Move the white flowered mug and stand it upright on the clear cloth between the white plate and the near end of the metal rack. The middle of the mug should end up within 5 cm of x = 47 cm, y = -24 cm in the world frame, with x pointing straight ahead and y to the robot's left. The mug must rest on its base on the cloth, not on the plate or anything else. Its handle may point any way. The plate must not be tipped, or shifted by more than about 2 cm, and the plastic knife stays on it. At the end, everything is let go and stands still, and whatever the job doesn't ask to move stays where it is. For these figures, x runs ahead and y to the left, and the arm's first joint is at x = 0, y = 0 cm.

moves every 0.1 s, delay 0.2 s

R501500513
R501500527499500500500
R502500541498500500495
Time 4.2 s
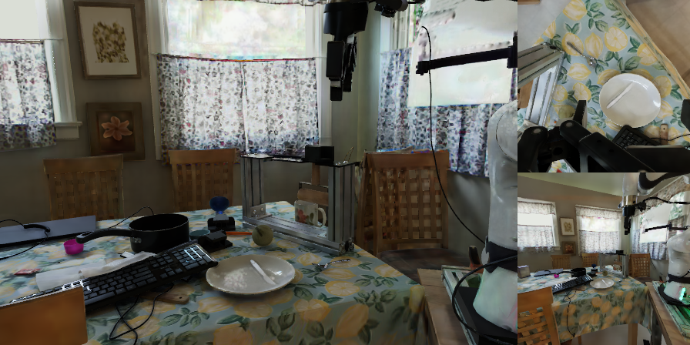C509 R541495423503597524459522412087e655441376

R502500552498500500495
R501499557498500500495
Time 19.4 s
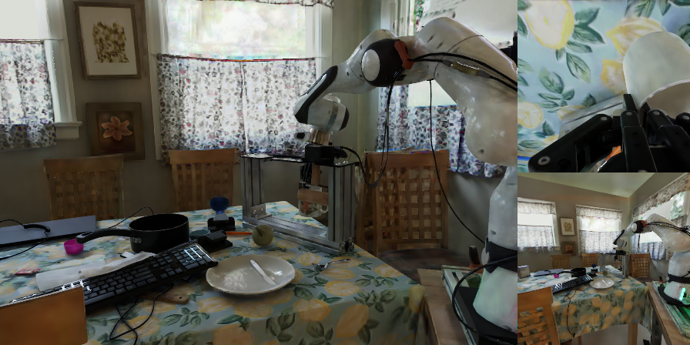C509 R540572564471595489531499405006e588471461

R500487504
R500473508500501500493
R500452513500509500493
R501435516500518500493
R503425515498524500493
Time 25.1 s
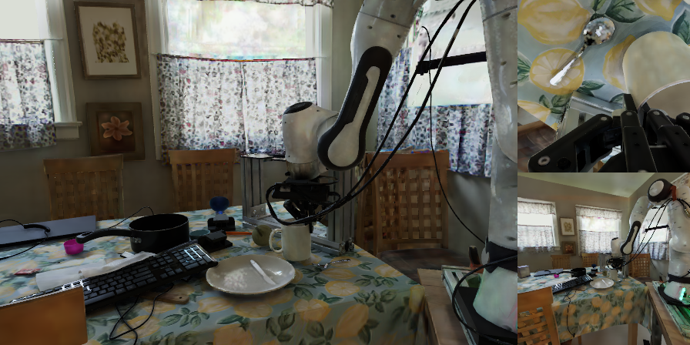C509 R533581482511595528406501535006e589435416

R500510515
R499510516
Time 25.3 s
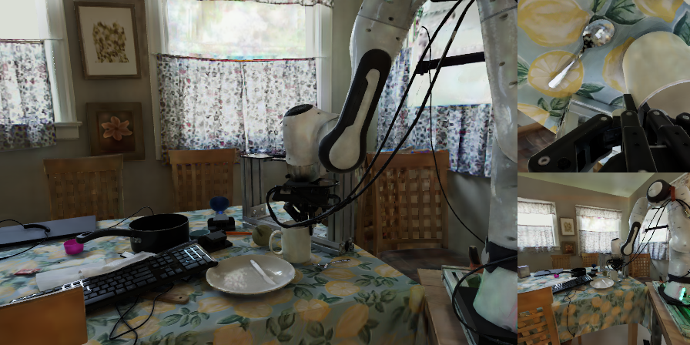C509 R534583482511595528406501535006e588436416

R498507516
R498506516
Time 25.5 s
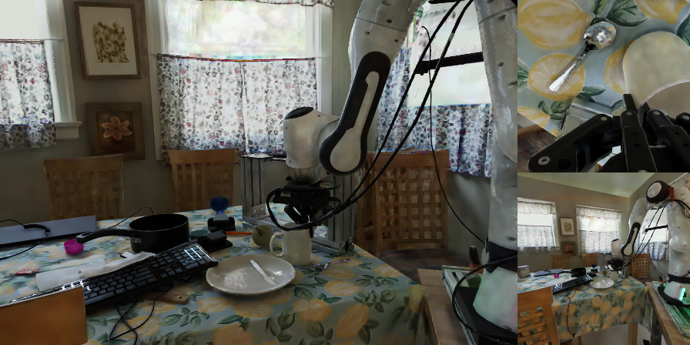C509 R534584482511595528407500536006e588436417

R499506516
R499506516
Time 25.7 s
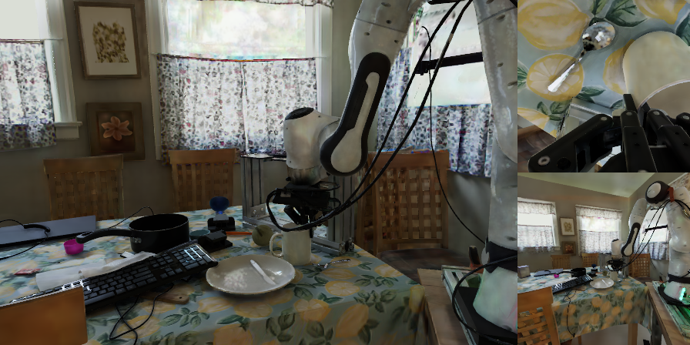C509 R534584482511595528407500536006e588436417

R499506516
R499506515
R499506514
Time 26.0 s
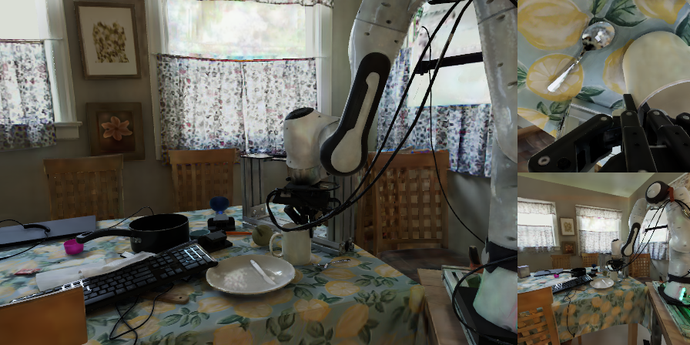C509 R533584482511595528407500536006e587436417

R500506510
R500506506
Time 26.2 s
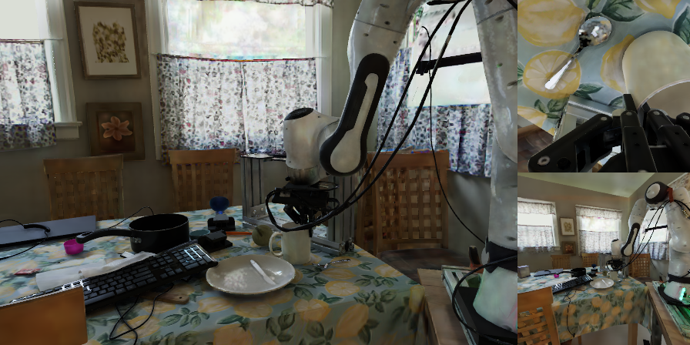C509 R533584484511595529407499537006e587437417

R501506503
R501506500
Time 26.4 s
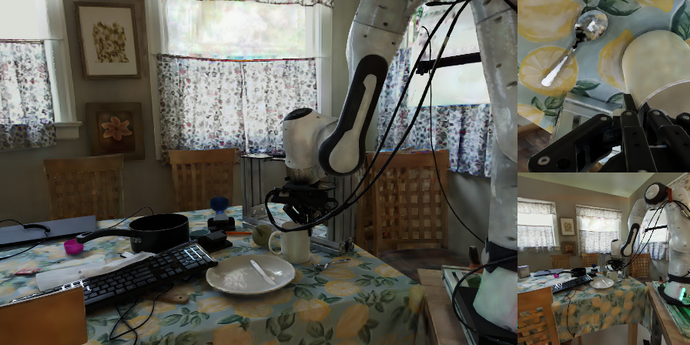C509 R533584486511595529407499537006e586437418

R502506499
R502506498
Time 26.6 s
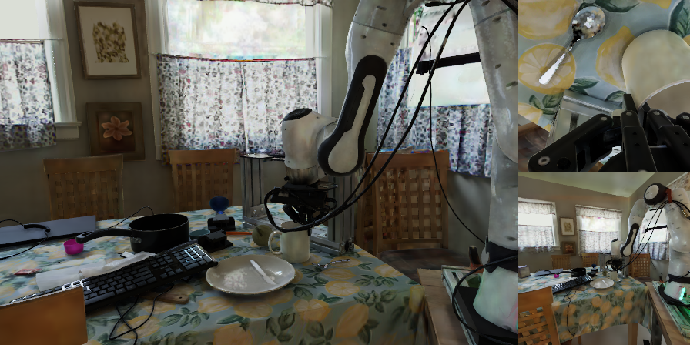C509 R533584486511595530407499537006e586437418

R502506498
R502505498499500499525
R502504498499500499525
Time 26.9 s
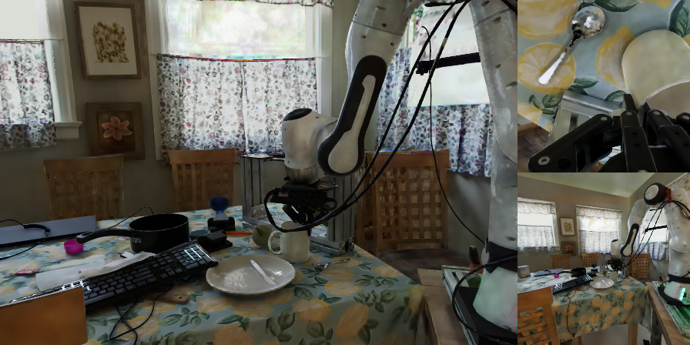C509 R533584486511595530407499537006e586437418

R502502498499500499525
R500496499499500500516
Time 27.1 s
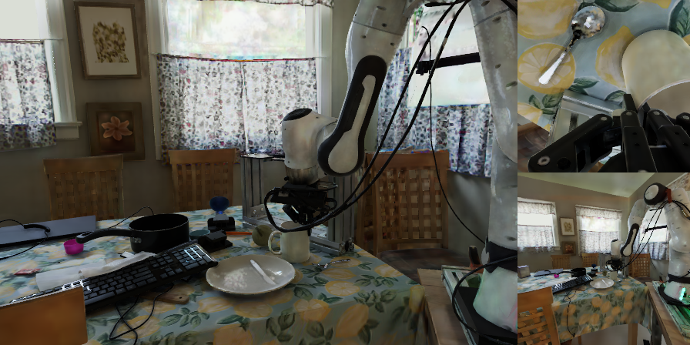C509 R533585486511595529407500537015e585437418

R497474497500500500508
R495456494
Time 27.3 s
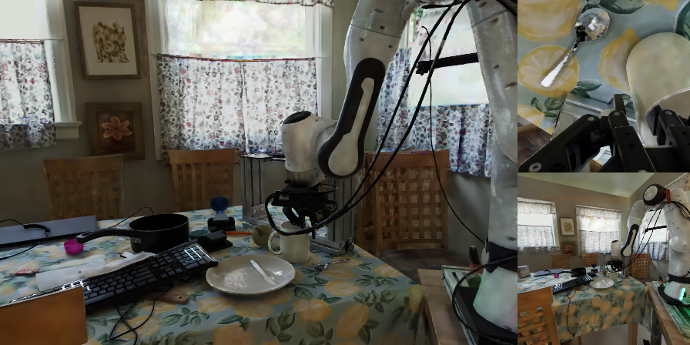C509 R534586486512595529407501537032e585438419

R495435486
R495419477
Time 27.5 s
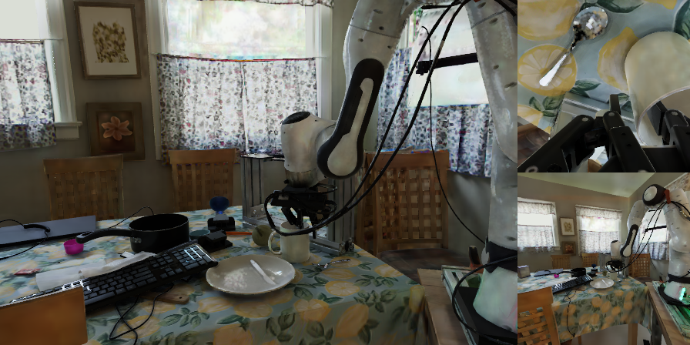C509 R533584487512595530407500538031e586437418

R499432476
R503451478498498500500
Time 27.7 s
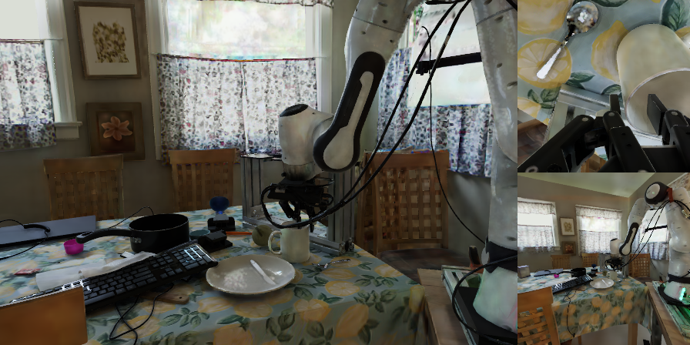C509 R530577487512594531408499539031e590435415

R509473482497498499500
R513488484496498498500
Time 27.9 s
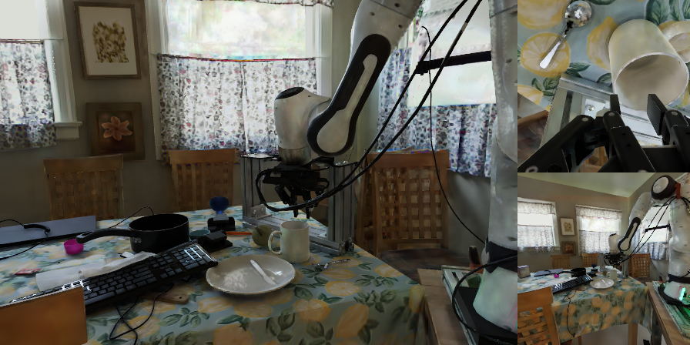C509 R528567486511594532408498539031e595433412

R512493485496498498500
R510492486496498498500
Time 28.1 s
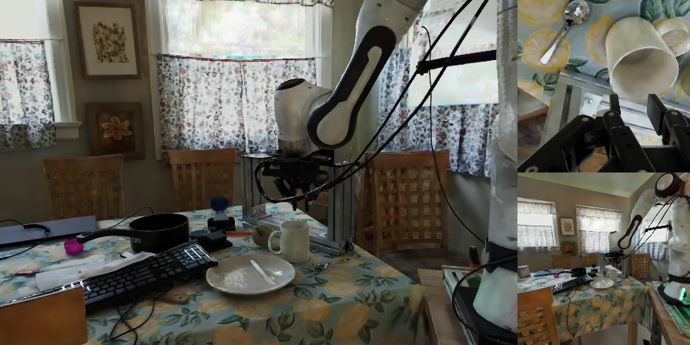C509 R529566485511594532408497539031e596432410

R508490488497498499500
R505490492
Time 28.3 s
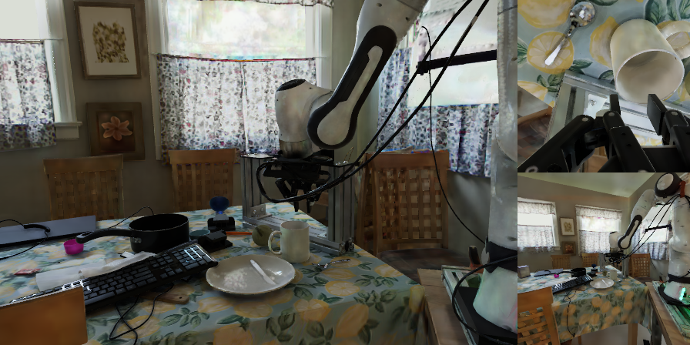C509 R530567484512595530408499539031e597432410

R503492495
R502496498
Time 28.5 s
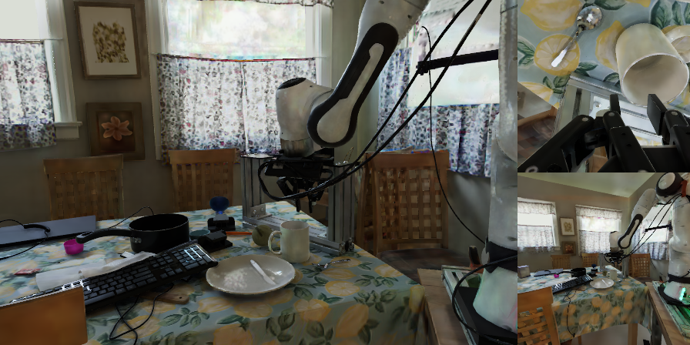C509 R531565482512595529407500538031e599431409

hold
R499502502
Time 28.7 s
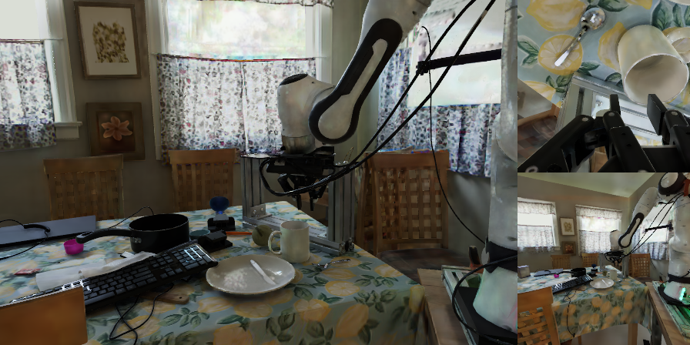C509 R531564481512595529407500537031e600430408

R499503503
R498503503
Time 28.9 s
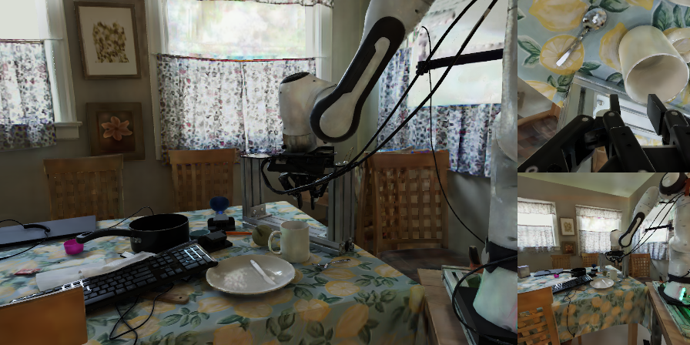C509 R532564481512595529407500537031e601430408

R498503503
R498503503
R498503503
R498502503
R497502503
R497501503
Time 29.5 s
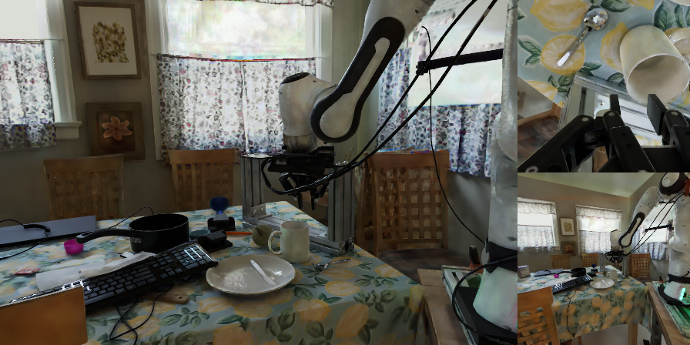C509 R532564481512595529407501537031e601430408

R497500502
R497500502
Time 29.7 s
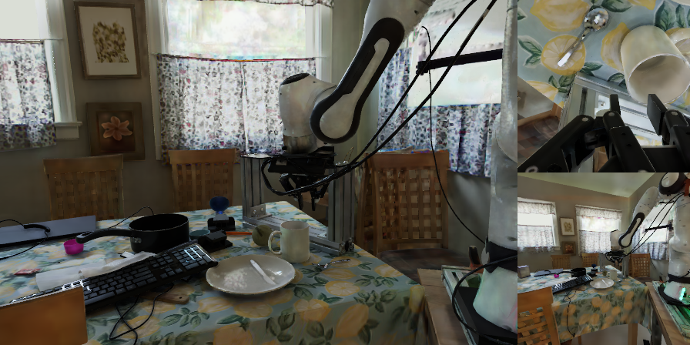C509 R532564481512595529407501537031e600430408

R498500501
hold
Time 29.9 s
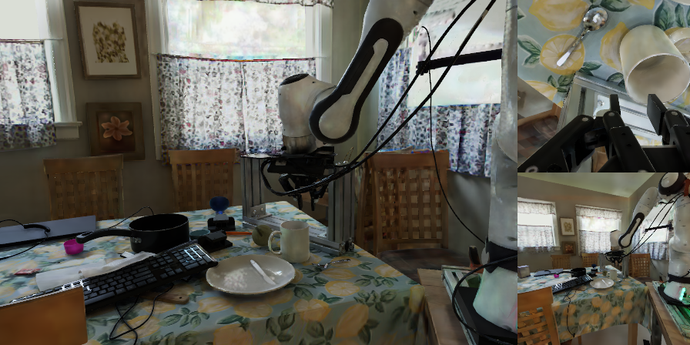C509 R532564481512595529407501537031e600431408

hold
hold
